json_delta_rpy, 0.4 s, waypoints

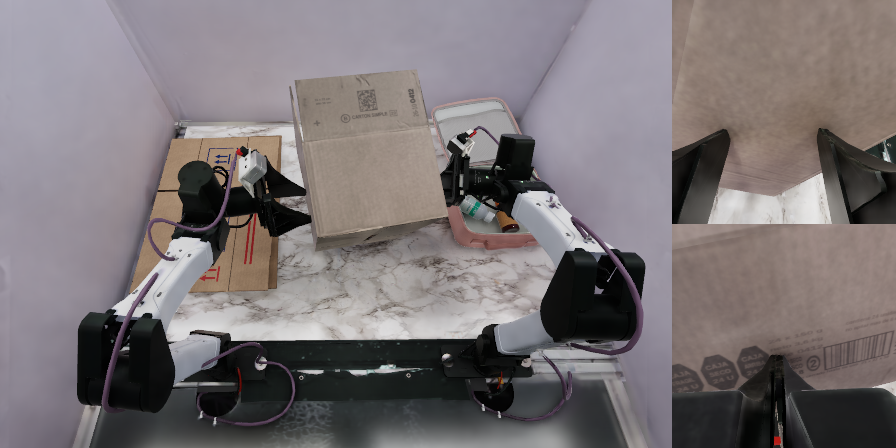R 305 -145 249, 18 98 -10, 26 -14 -96, 0. L 271 107 262, 17 -99 -1, -97 -17 17, 74. Camera -114 44 854, 49 -1 -87, -1 -100 0

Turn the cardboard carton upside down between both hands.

{"right": {"position": {"x": -7.9, "y": 7.9, "z": 21.7}, "rotation": {"roll": 5.3, "pitch": 10.7, "yaw": -3.0}}, "left": {"position": {"x": 0.9, "y": -6.6, "z": 17.7}, "rotation": {"roll": -4.9, "pitch": 23.8, "yaw": 0.3}, "grip": 0.85}}
